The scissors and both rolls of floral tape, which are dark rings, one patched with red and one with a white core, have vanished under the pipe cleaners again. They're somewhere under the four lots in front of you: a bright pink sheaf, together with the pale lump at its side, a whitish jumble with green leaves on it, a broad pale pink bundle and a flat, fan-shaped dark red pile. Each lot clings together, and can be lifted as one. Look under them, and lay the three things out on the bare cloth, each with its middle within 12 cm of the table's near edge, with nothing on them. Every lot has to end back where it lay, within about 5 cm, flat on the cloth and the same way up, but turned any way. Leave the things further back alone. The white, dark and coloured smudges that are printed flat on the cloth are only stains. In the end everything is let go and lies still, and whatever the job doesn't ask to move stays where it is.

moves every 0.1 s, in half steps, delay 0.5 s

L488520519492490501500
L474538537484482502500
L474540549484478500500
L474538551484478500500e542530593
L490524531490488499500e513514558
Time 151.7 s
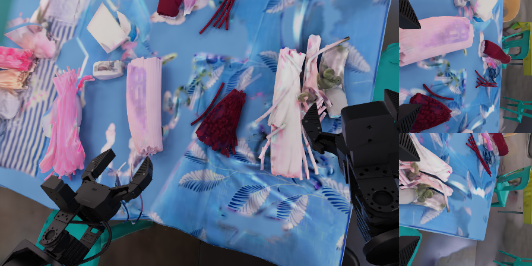C564 R510645293491559580600501510108e522637173 L394644275518556581598499479108e364633148

L482518530492488499500
L479528528488486501500
L482526532488486501500
L480516520494490501500
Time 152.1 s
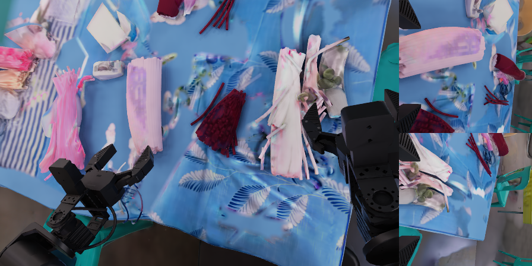C564 R510645293491559580600501510108e522637173 L389651280508564577600499491108e371639160

L486514517496492502500
L488516515494492501500
L494514513494494499500e495500526
L493512511496496500500
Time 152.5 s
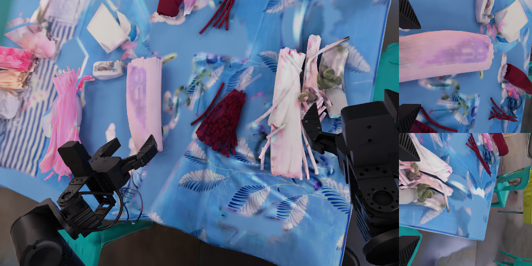C564 R510645293491559580600501510108e522637173 L386657287500571571600498502108e375642172

L491510511496496502500
L493510511496496502500
L497510512496496500500e488498517
L495510509496494500500e482496514
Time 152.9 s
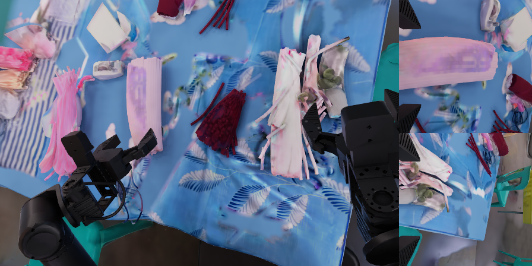C564 R510645293491559580600501510108e522637173 L383660290495574568600499508108e375642178

L495508506
L502502502
hold
hold
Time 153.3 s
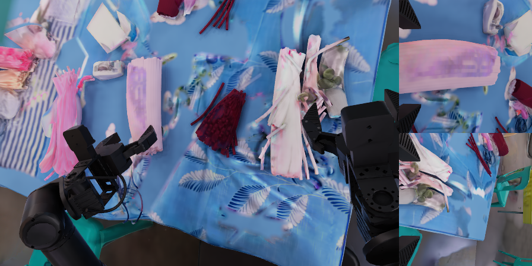C564 R510645293491559580600501510108e522637173 L382662292493575565599500511108e374642181

hold
hold
L504522498
L506540497500498500500
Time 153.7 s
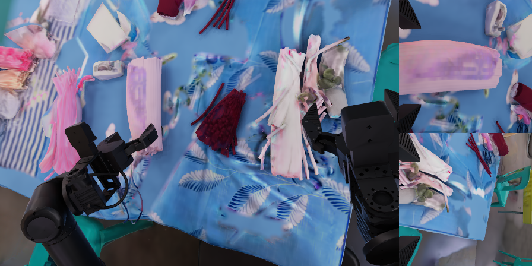C564 R510645293491559580600501510108e522637173 L381663293492576564599500513108e372641182

L507548489
L507528491e460490481
L503522494e451486488
L496526496
L501530494
L500522496
L500520496e478492496
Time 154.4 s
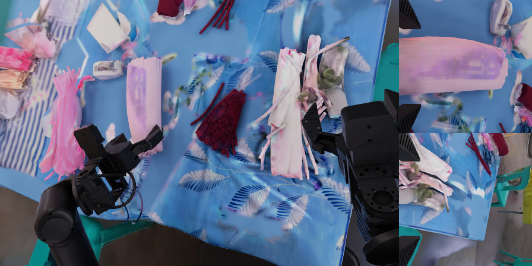C564 R510645293491559580600501510108e522637173 L382669293491576564599499514108e369641178

L500518498e476492495
L498520496
L500518496
L500512496498498500460
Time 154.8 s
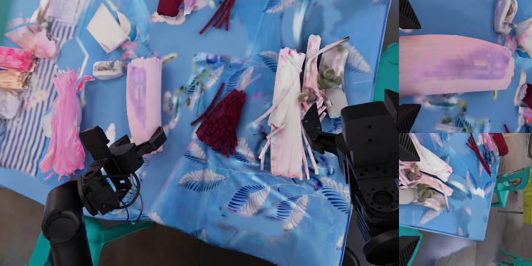C564 R510645293491559580600501510108e522637173 L382673293491576564599500514108e362639176

L500506498498498500460
L502502498500500500460
L500500500500500500460
L500502498500500500460
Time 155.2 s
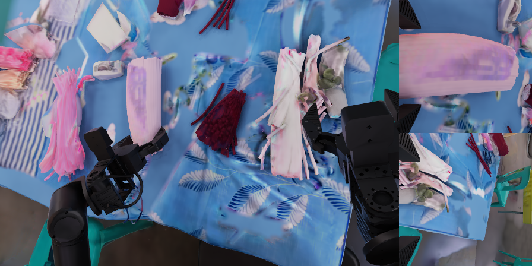C564 R510645293491559580600501510108e522637173 L382676293491576564599500514108e360638175

L500502498500500500460
L500500498500500500460
hold
hold
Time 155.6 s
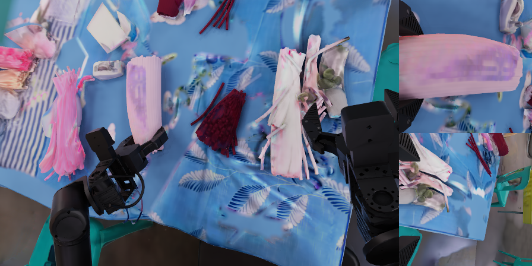C564 R510645293491559580600501510108e522637173 L382676293490576564599500515085e360638175

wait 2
L486460496
L473418493
L446422496
L430452496506494501490e451478490
L437482489502492502490e444474479
L449490488
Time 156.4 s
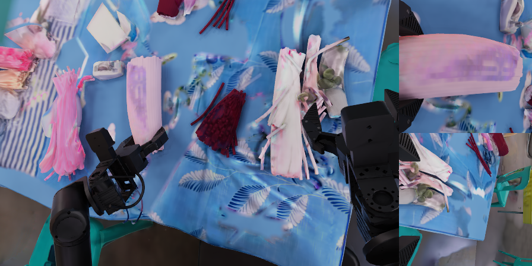C564 R510645293491559580600501510108e522637173 L382676291491577563599500514085e359638174

L459492489
L461492491
L468492494500496500490
L474494495e475484491
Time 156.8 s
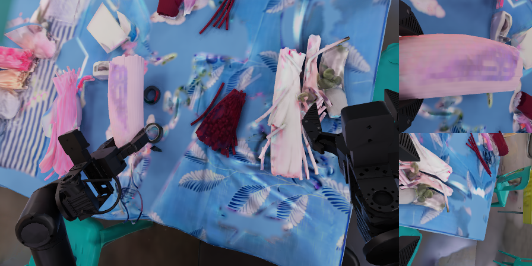C564 R510645293491559580600501510108e522637173 L375665290491577564599499515085e356636175

L478494497e471482489
L478498496
L484496498
L482494498
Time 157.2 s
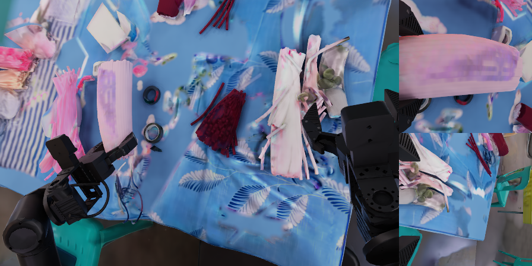C564 R510645293491559580600501510108e522637173 L365664287489577563598500517085e350633171

L482494498
L488496499
L494496503
L498496504
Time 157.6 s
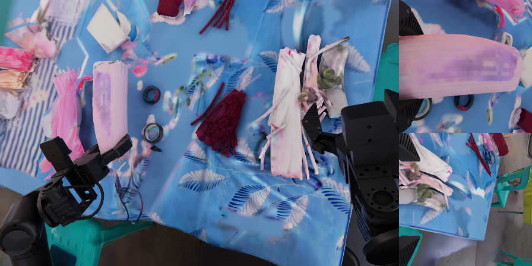C564 R510645293491559580600501510108e522637173 L362664286489577563598500518085e346631169

L498496504
L498496504
L498496504
L498496502
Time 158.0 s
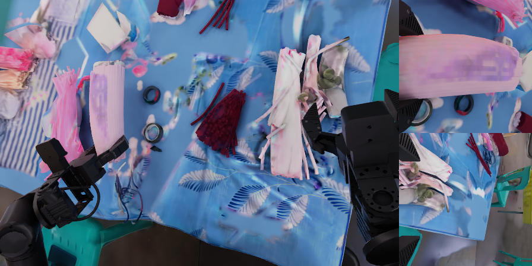C564 R510645293491559580600501510108e522637173 L359664285488577563598500519085e345630168

L498496502
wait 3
L476516499
L456532495500504500490
L447542488498504502490
L461534487
L477534491498502500490
L487534492
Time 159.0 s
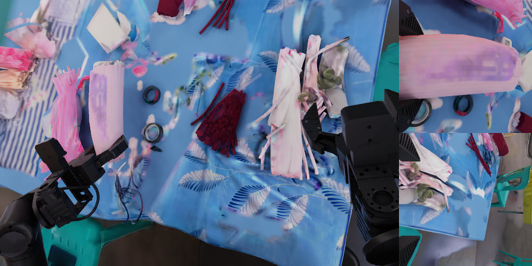C564 R510645293491559580600501510108e522637173 L359663285488577563598500519085e345629168

L493534491
L497530492
L498524496
L498522496
